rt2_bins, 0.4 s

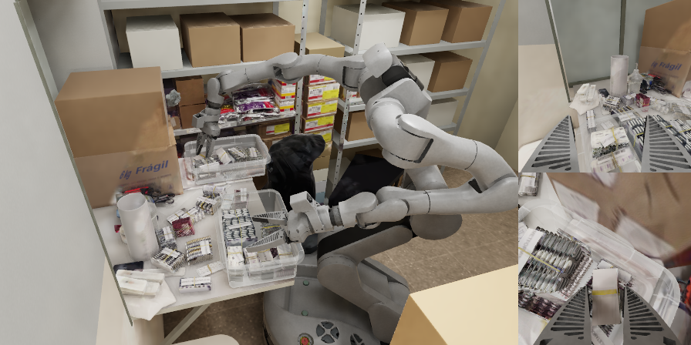R 678 -340 73, 24 21 -95, 81 -58 7, 59. L 342 270 198, 93 3 -36, 3 -100 0, 119. Camera 219 1010 932, 11 -82 -56, -99 -14 0

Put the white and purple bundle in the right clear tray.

0 127 129 136 125 132 141 128 128 128 128 128 128 128 2
